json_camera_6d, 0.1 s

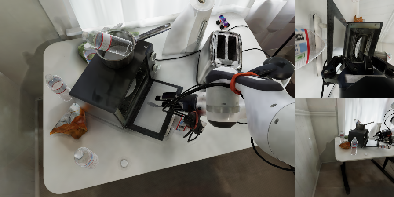R 55 13 806, -83 -4 56, -48 -44 -76, 59. Camera 856, 0 -41 -91
{"arm": {"position": [0.055, 0.013, 0.806], "rotation": [-0.276, 0.899, -0.341, -0.484, -0.436, -0.758], "gripper": 0.059}}

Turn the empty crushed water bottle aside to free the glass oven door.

{"arm": {"position": [0.073, 0.019, 0.788], "rotation": [-0.087, 0.966, -0.243, -0.580, -0.247, -0.776], "gripper": 0.088}}
